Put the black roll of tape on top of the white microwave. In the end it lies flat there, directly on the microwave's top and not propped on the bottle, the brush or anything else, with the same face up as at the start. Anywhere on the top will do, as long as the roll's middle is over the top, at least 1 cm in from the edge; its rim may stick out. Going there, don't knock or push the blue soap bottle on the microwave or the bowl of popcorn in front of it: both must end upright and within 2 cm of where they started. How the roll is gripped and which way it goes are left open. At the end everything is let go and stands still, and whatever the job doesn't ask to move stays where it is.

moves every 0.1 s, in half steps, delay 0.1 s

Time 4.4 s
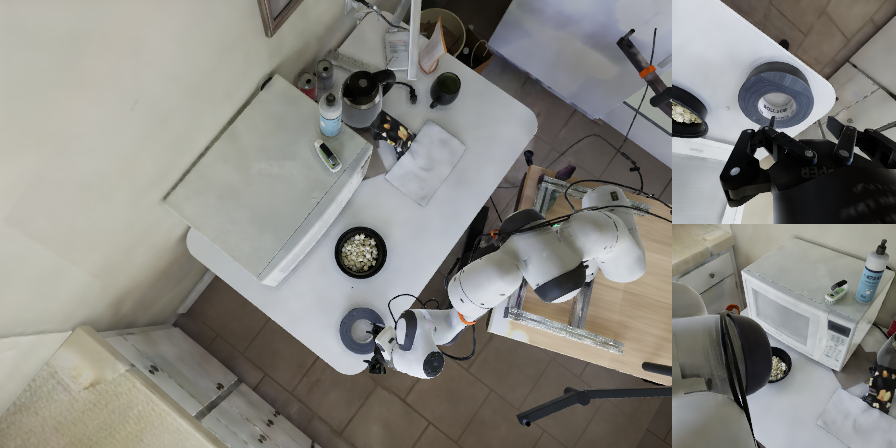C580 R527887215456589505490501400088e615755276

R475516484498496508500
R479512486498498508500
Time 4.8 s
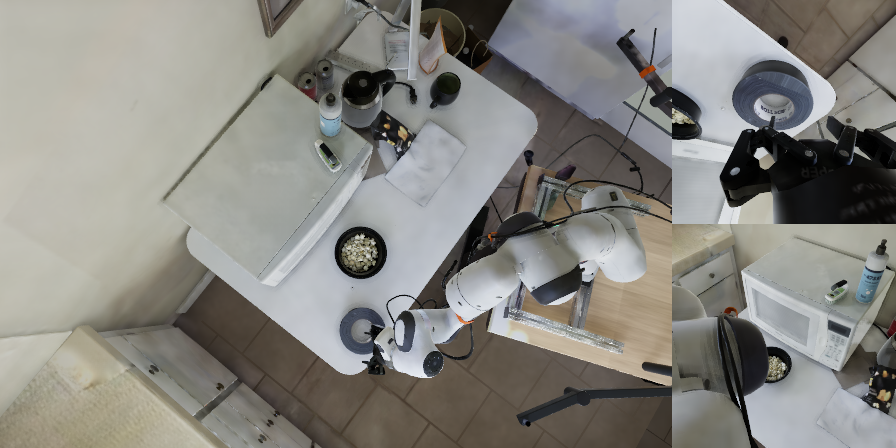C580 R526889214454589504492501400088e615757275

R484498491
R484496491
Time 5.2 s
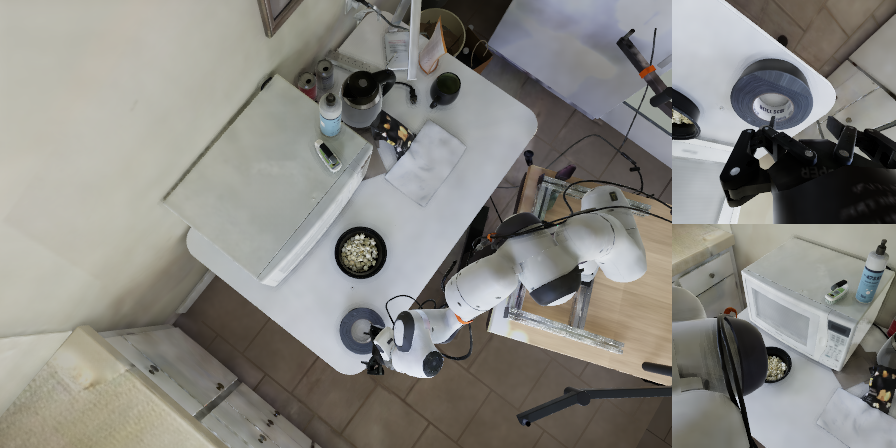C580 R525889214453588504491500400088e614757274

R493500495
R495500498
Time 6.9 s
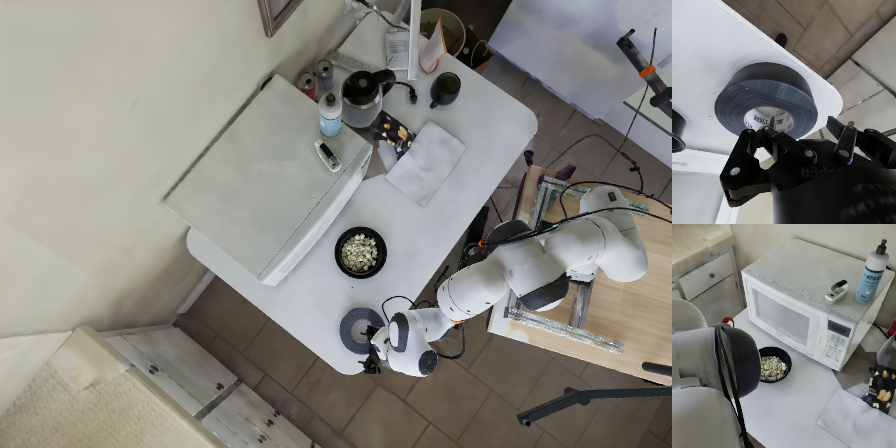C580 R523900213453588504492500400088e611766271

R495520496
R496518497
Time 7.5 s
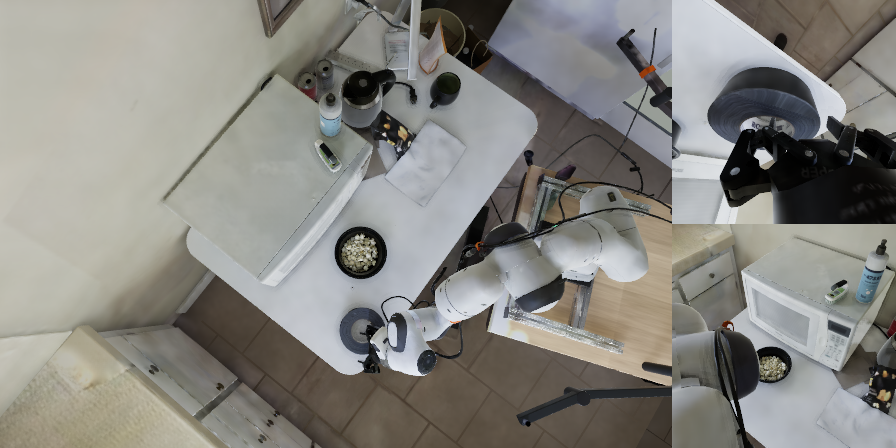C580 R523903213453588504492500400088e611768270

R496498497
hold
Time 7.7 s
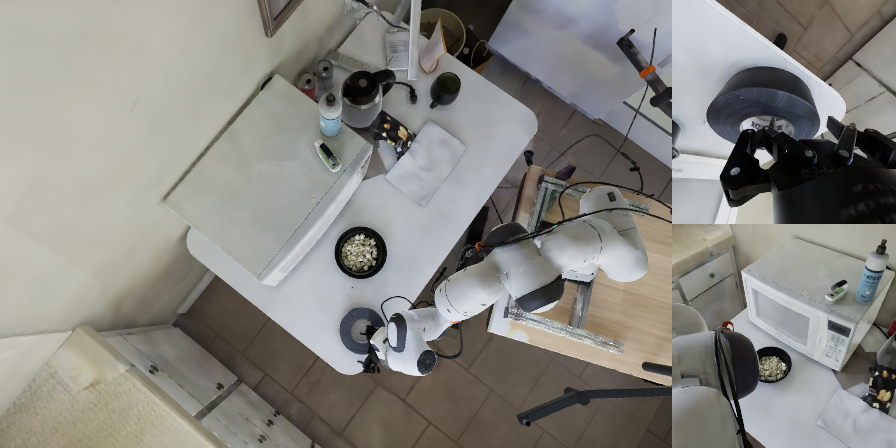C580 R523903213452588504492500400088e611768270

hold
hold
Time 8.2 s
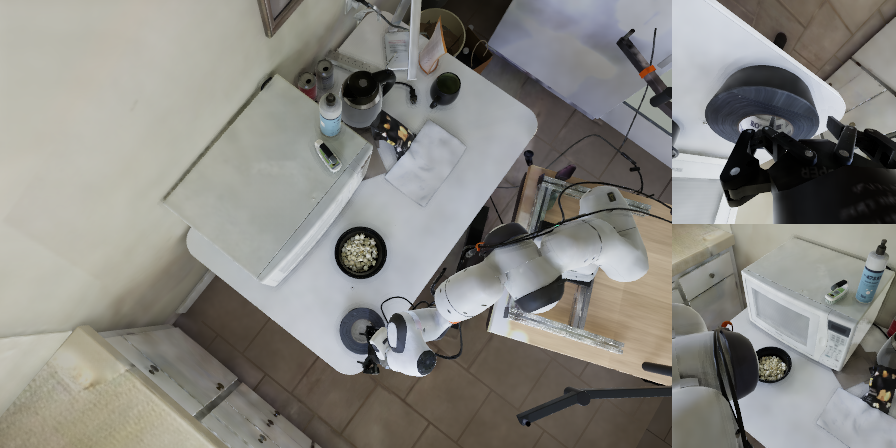C580 R523903213452588504492500400087e611768270

R500500500500500500460
R500500500500500500460
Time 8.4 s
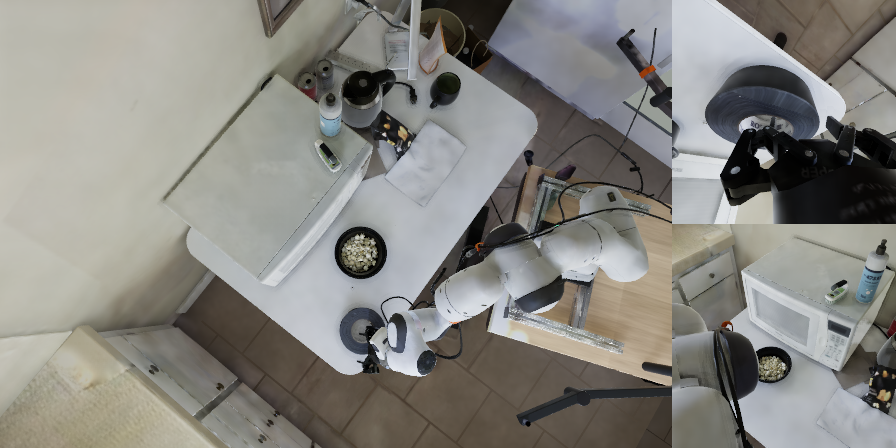C580 R523903213452588504492500400076e611769270

R500500500500500500460
R500500500500500500460
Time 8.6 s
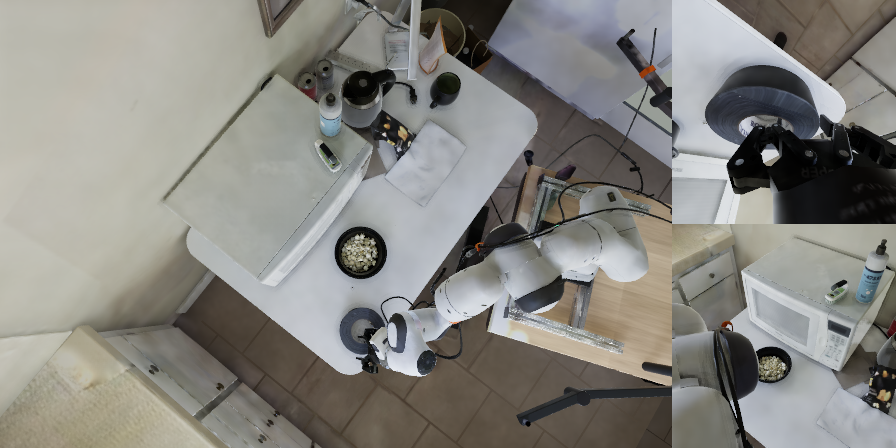C580 R523903213452588504492500400053e611769270

R500500500500500500460
R500498500500500500460
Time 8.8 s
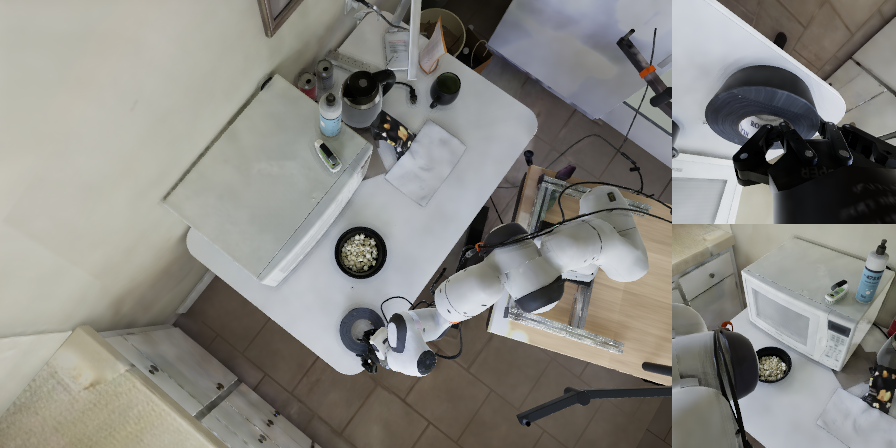C580 R523903213452588504492500400045e611769270

R501498502500500500460
R501498502500500500460
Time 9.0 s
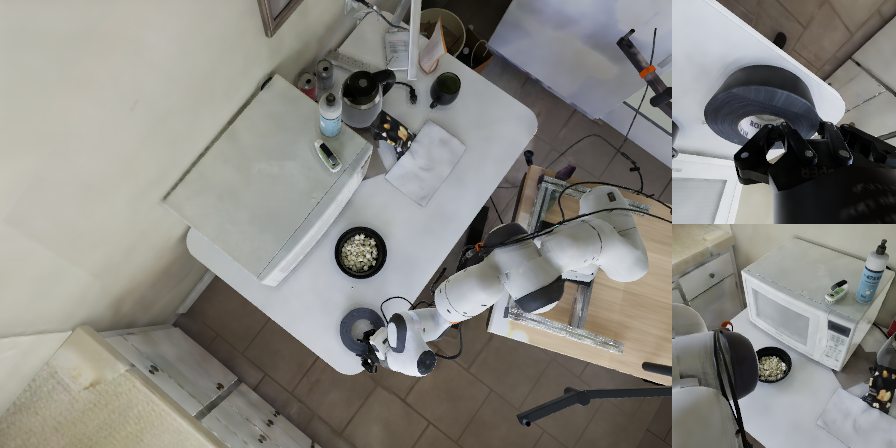C580 R523903213452588504492500400045e611769270

R501498502500500500460
R501478502
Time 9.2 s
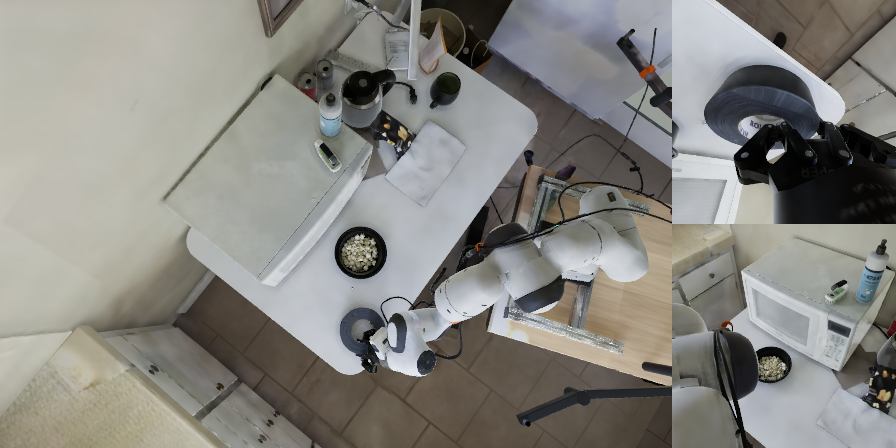C580 R523903213452588504492500400045e611769270

R501456502
R500412504
R498368508
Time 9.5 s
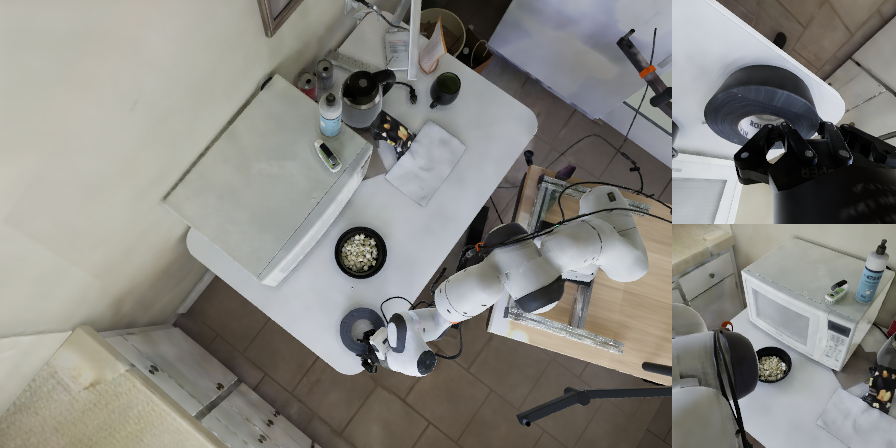C580 R522902213452588504491499400044e611768270

R487334527
R494356531
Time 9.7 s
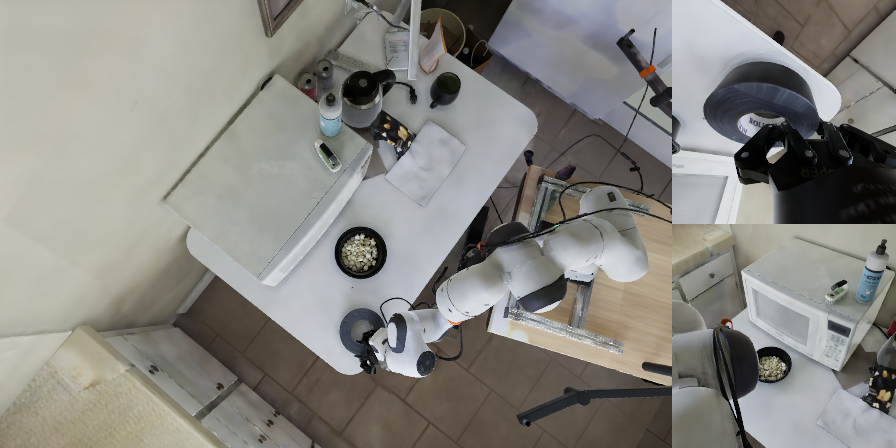C580 R520892212452588502490497401044e613762272

R490350553506496499490
R492370561508496498490
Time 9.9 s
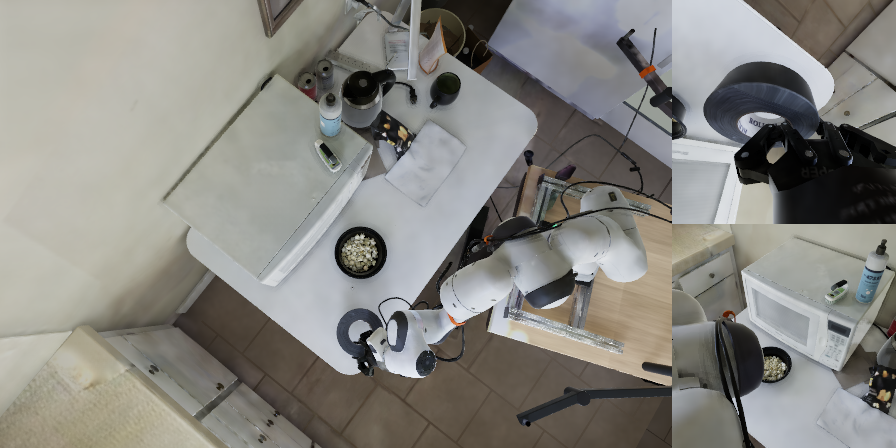C580 R518885213451587501490496401044e614759274

R491378564510496497490
R500406550510496497490
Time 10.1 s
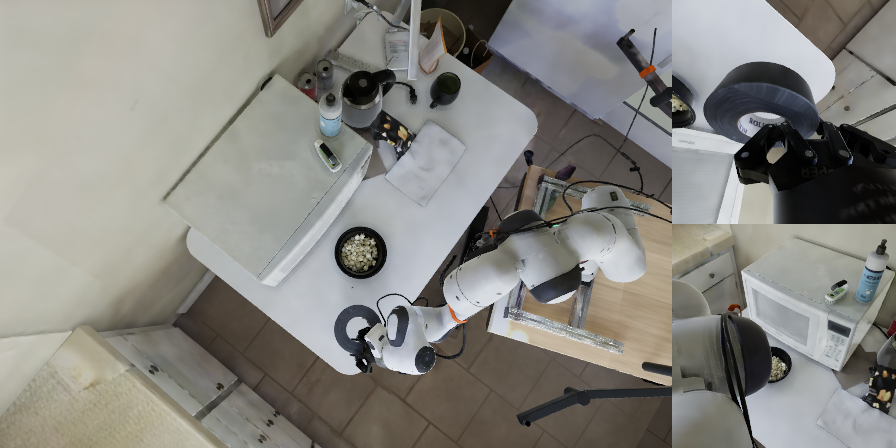C580 R516879217451587501491496401044e615755277

R510432535510498497490
R519454522508498498490
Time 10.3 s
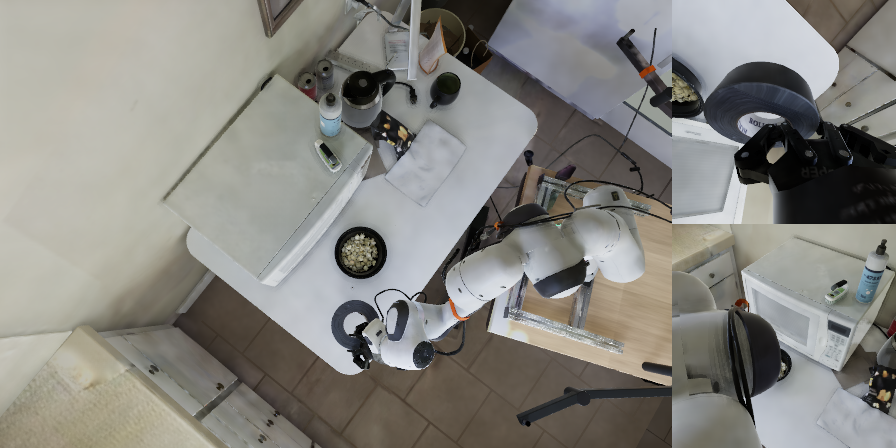C580 R514874220451587502490496401044e616752279

R521464514507496496490
R519466510507496496490
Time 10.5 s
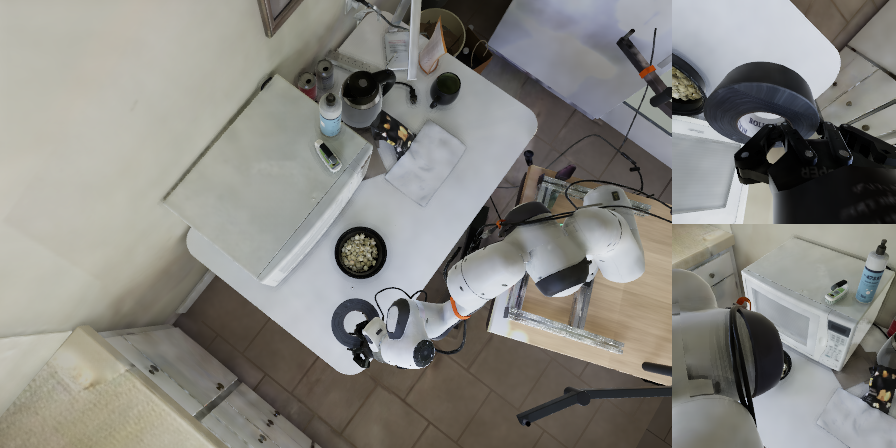C580 R515875220452587502491497400044e617752279

R513462511508498498490
R508462511506498499490
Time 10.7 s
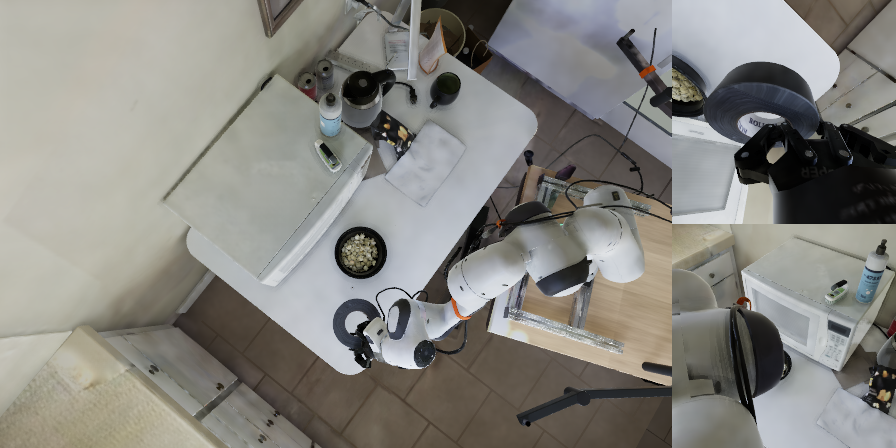C580 R516873220452588503491498400044e617750280

R506468511
R505480509
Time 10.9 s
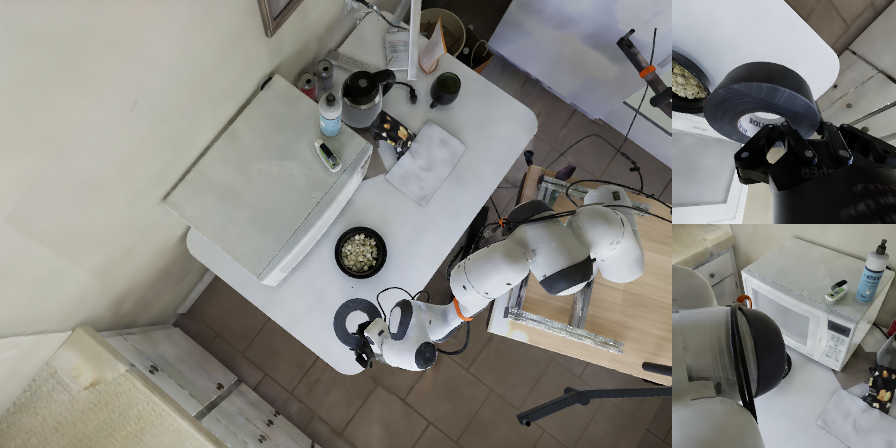C580 R516871220452588503492499400044e618749280

R503494505
R501506502
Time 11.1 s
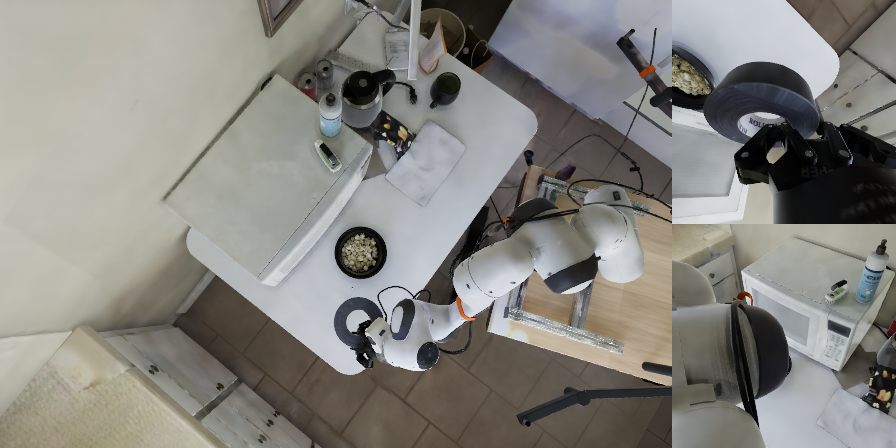C580 R517869221452588504492500400044e619747281

R499510498
R495508496
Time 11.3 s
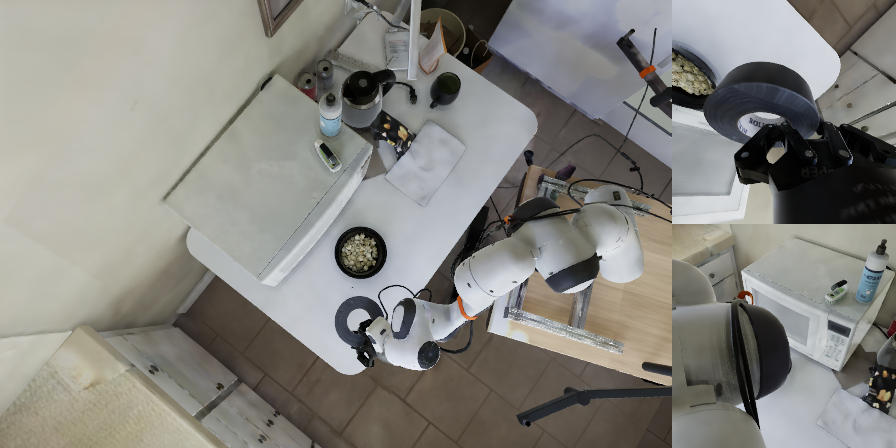C580 R518869222452588504492500400044e619747281

R493506495
R493504495
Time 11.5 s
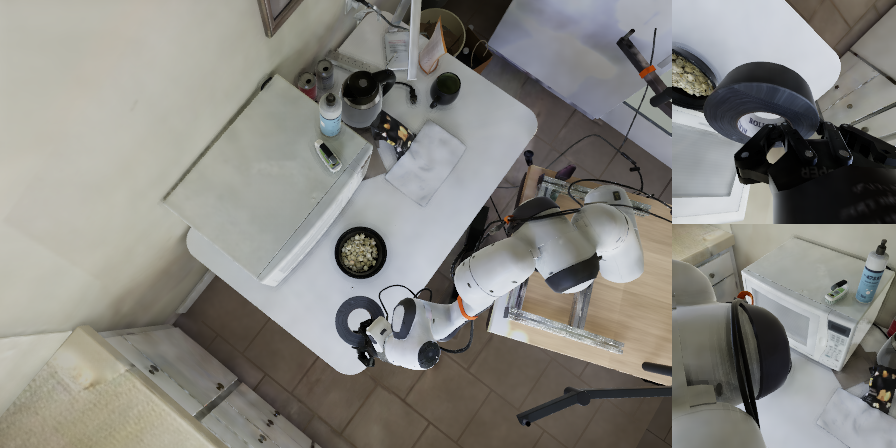C580 R518870222453588504492500400044e619747281

R493504495
R493504495
R493504495
R492504493
R493502495
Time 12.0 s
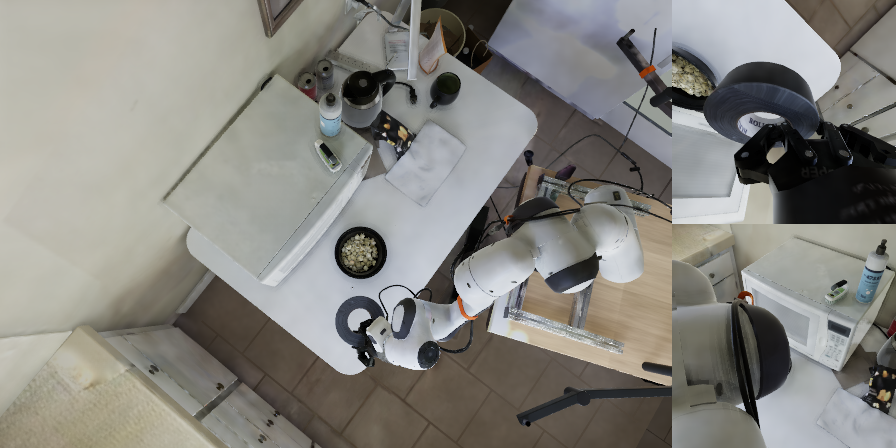C580 R518870222453588504492500400044e619747281

R493500495
R495500496
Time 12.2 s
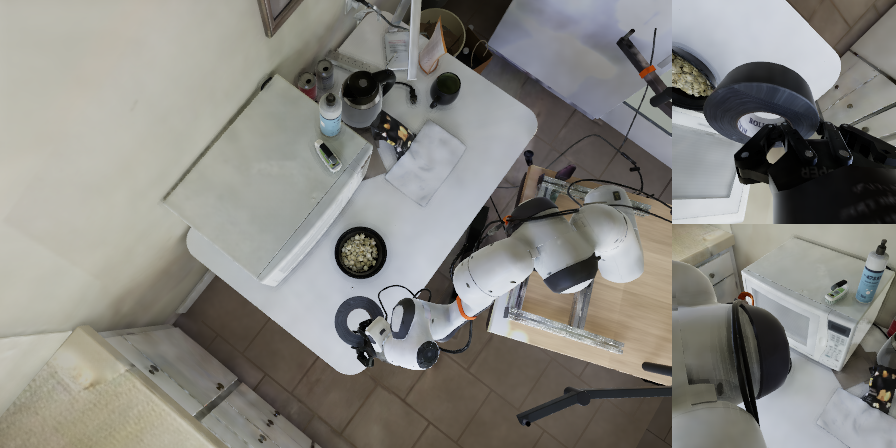C580 R517870222453588504492500400044e619748281

R498500496
hold
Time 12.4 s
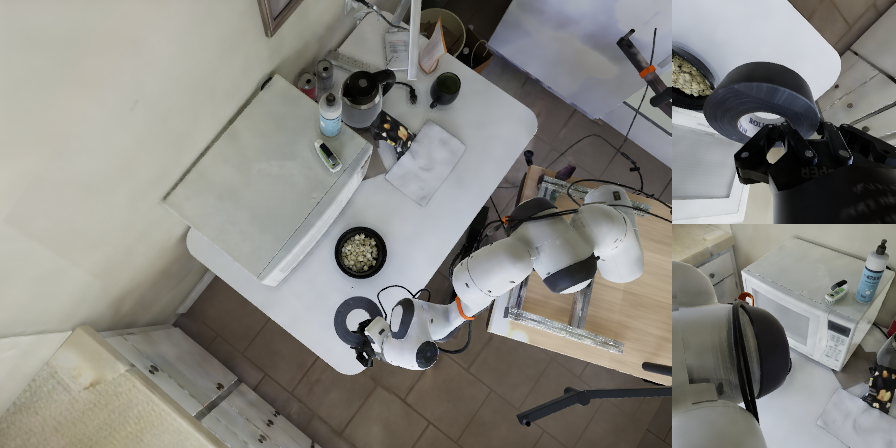C580 R516870222452588504491500400044e619748281

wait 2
R495480507
R487462518
R475430538
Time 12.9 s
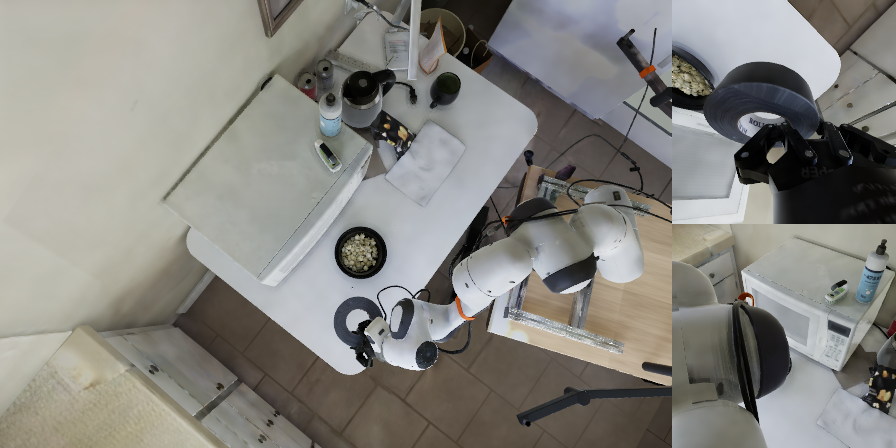C580 R516869221452588504491499400044e619748281

R467402557
R462380573
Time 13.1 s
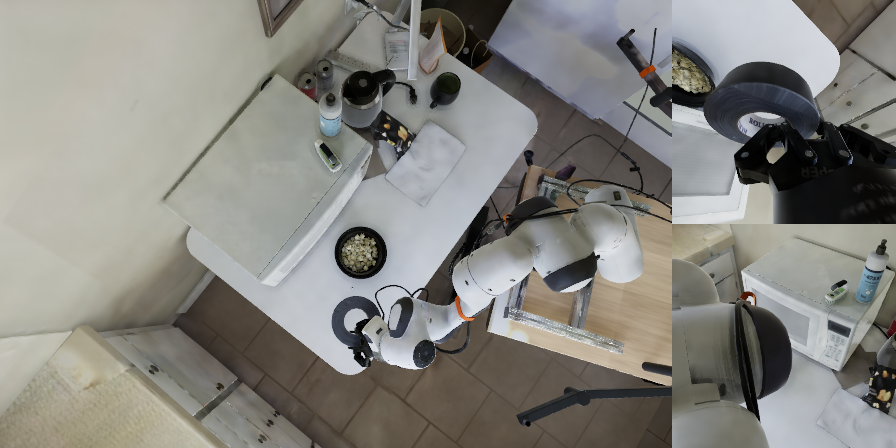C580 R513865223453588502491498400044e619747283

R462372582
R468372583
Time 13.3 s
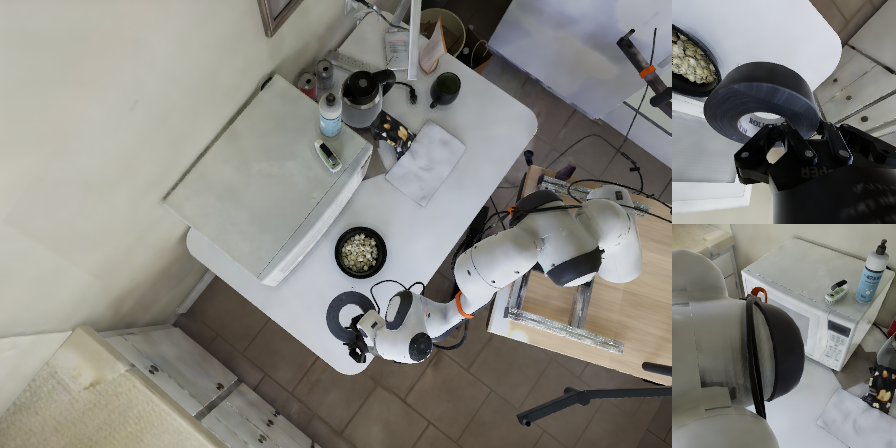C580 R508856228452588501492497400044e621744286

R473378580506500499490
R476382577506500499490
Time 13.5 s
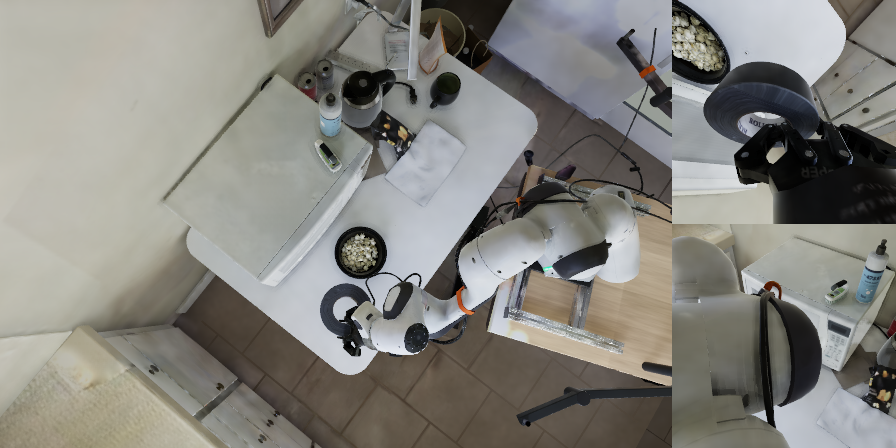C580 R505847233451587501492497400044e623741290

R476384577506500499490
R470386580505500497490
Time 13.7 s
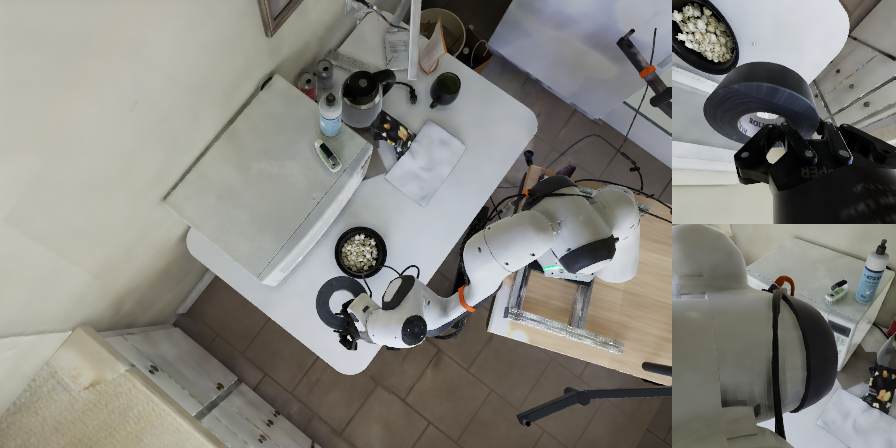C580 R502838238451587501492497400044e626738292

R466390584505500497490
R458398591505500497490
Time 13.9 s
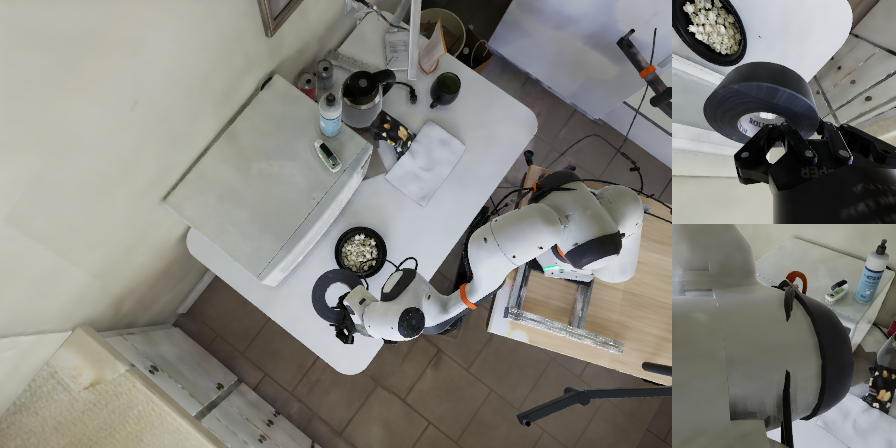C580 R499830243451587502492497400044e628736294

R452406596505500497490
R451424595
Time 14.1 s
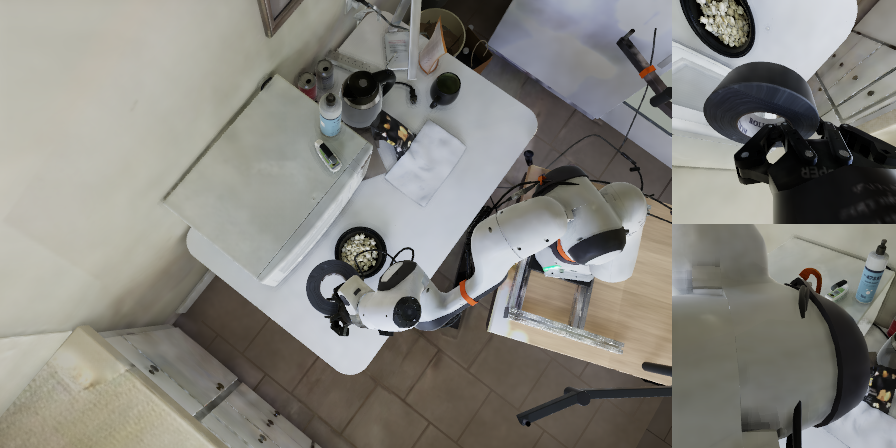C580 R495823250451587502492498400044e629735296

R451440590
R456454578
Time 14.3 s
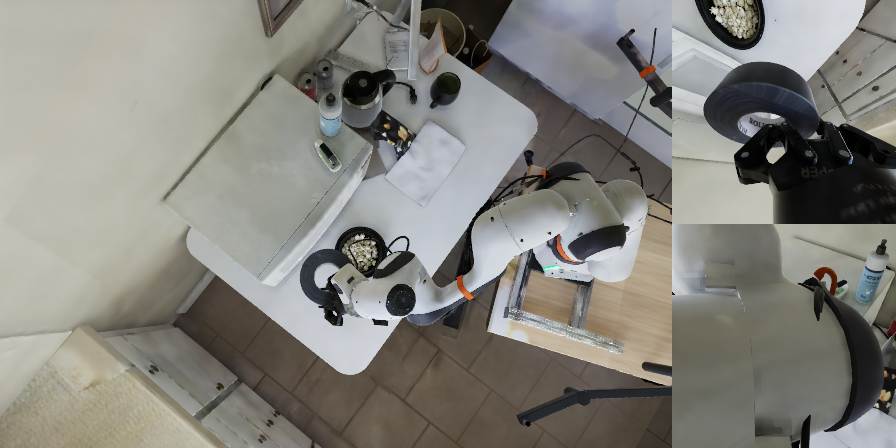C580 R490817258451587503491499400044e629735298

R451468574
R447476574
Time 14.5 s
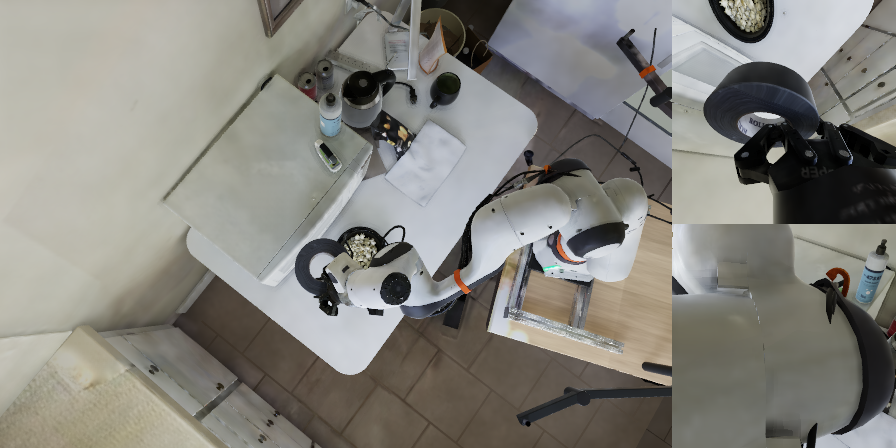C580 R488815262451587504491500400044e628735300

R447484570
R441490575
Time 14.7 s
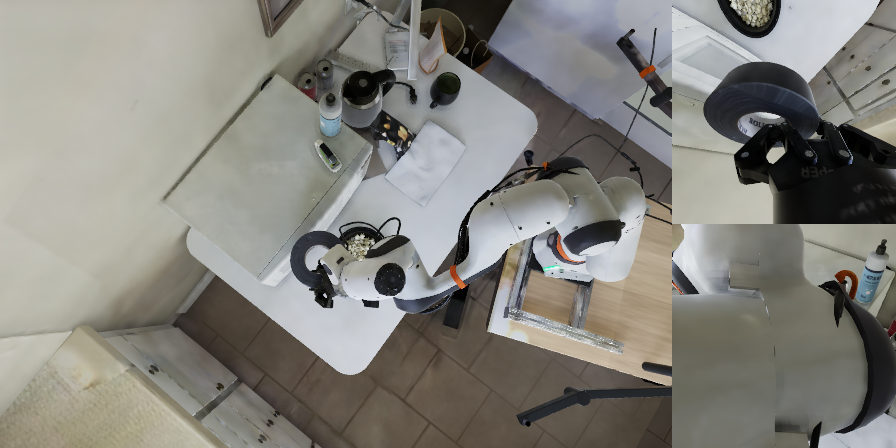C580 R484813269452587504491500400044e627737301

R438494579
R441496575
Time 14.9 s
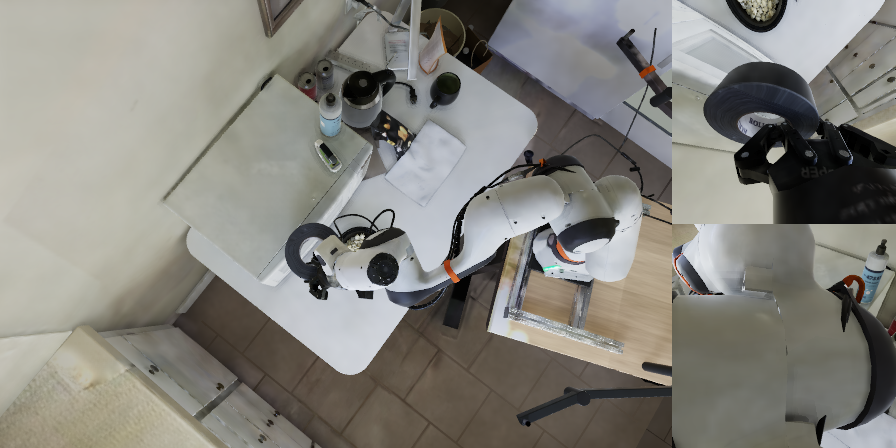C580 R480813274452588504492500400044e625739303

R438498579
R436498580
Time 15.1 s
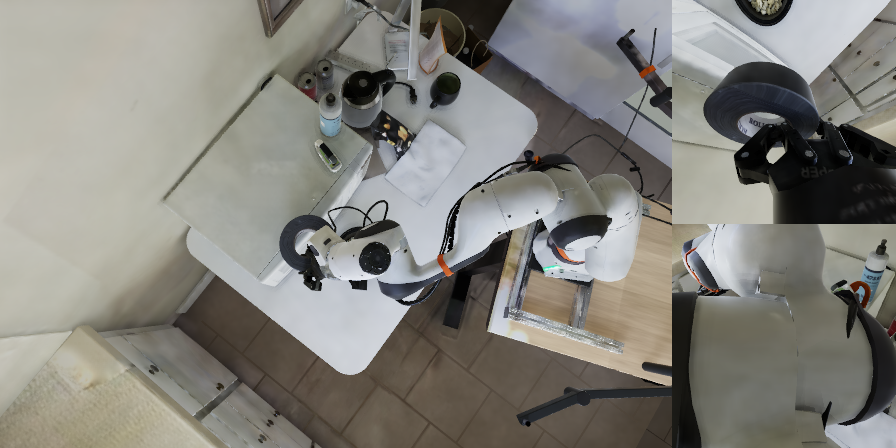C580 R478813278452588504492500400044e623742304

R439498576
R436498580
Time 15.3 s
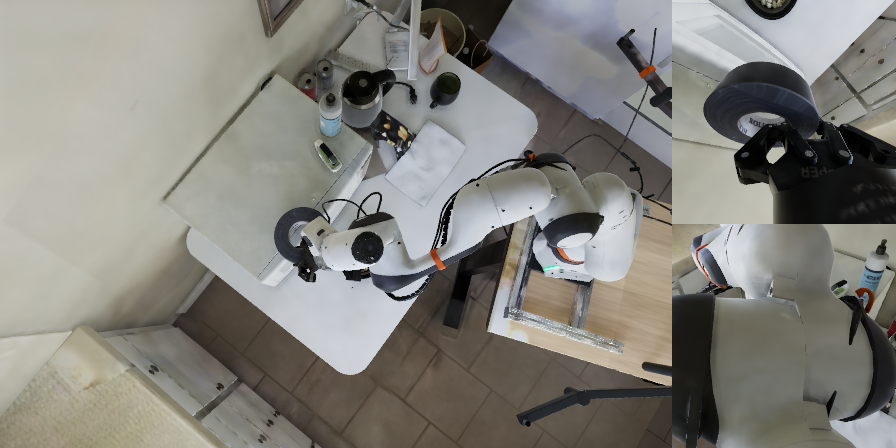C580 R474813283452588504492500400044e621745306

R433500582
R436500580
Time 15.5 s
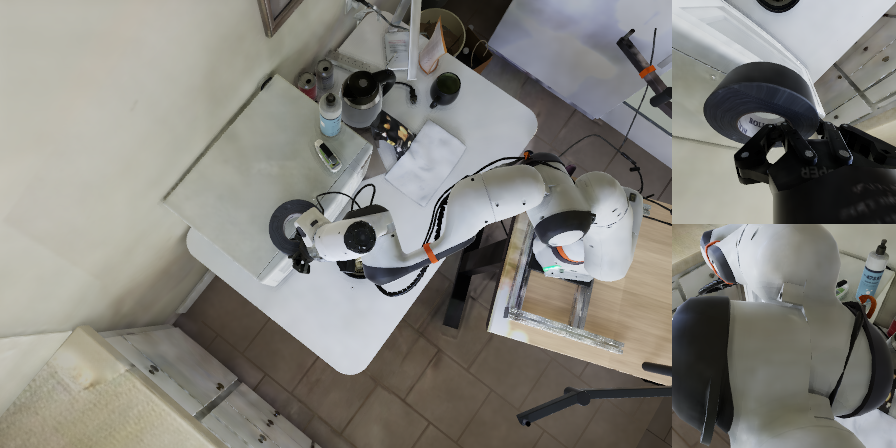C580 R470813289452588504492500400044e618748307

R440516573
R446530563
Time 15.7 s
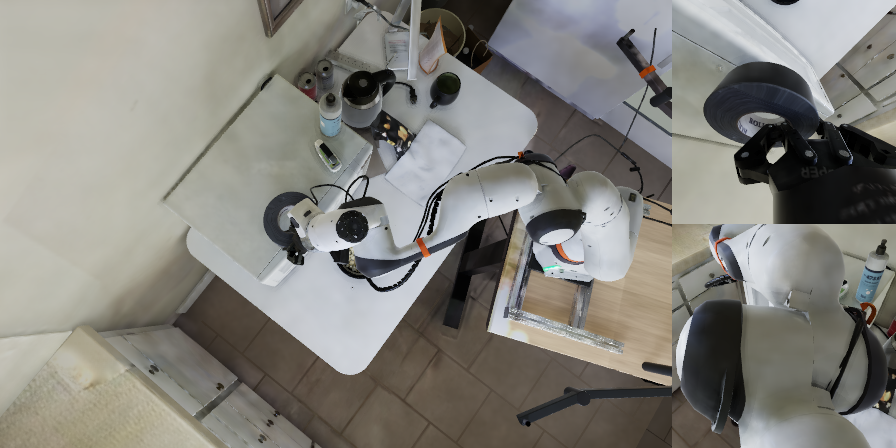C580 R466813294452588503492499400044e616752308

R454538554
R463534541
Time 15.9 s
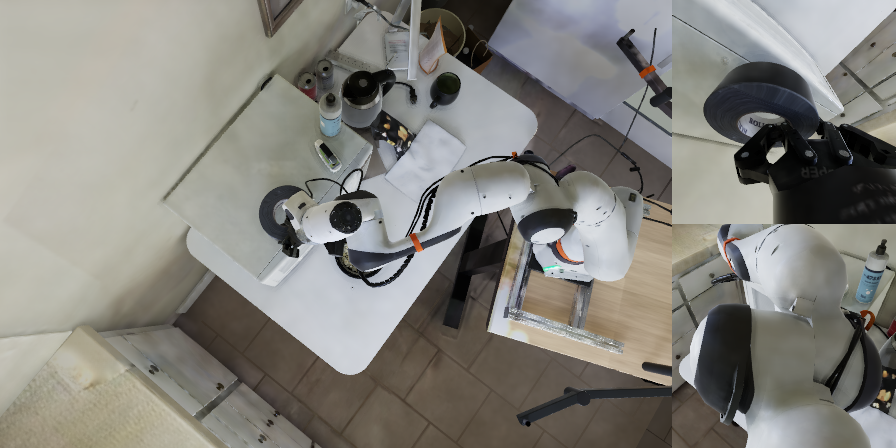C580 R464816298452588503492499400044e613756309

R471530527
R480526518
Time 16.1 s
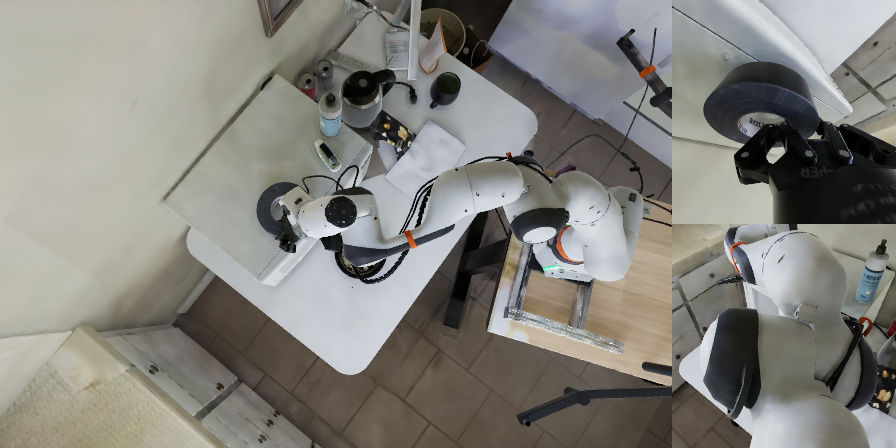C580 R462819300453588502492498400044e612760309

R485522510
R489516508
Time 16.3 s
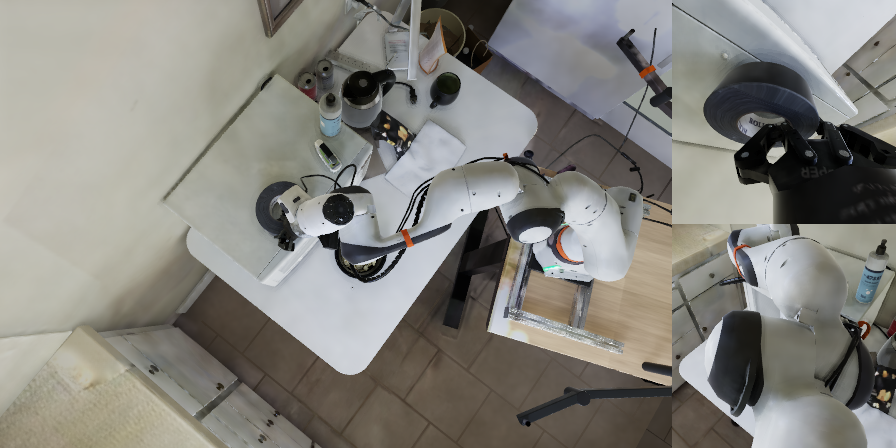C580 R461822301453588502492498400044e611761309

R489512508
R489512508
